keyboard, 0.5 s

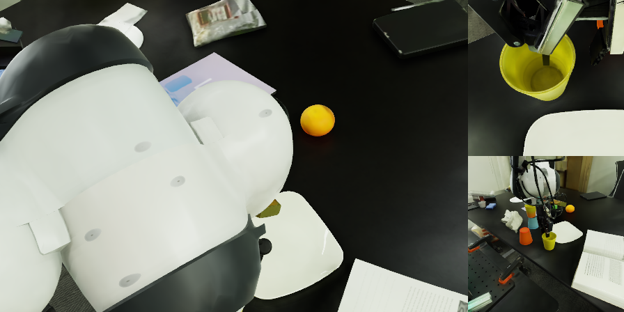R -34 881 520, 5 99 -13, -47 14 87, 44. Camera 958, 0 74 67, 100 0 0

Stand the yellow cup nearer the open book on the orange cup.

> r1 x43
